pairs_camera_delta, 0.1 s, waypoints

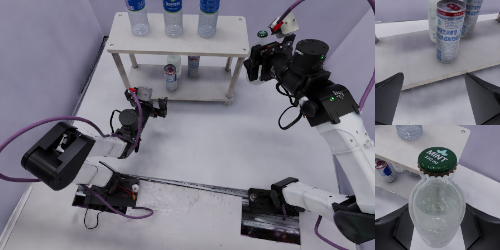R 197 -189 611, -33 -69 64, 93 -35 11, 56. L -129 -113 834, 31 -84 44, 95 28 -14, 88. Camera 828, 2 -46 -89

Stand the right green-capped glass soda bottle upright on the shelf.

R: position x=-3 y=-27 z=-29 rotation rx=+6.5 ry=-3.2 rz=+4.3 grip=-21 | L: position x=+1 y=-1 z=-1 rotation rx=-0.2 ry=+0.2 rz=+0.5 grip=+1
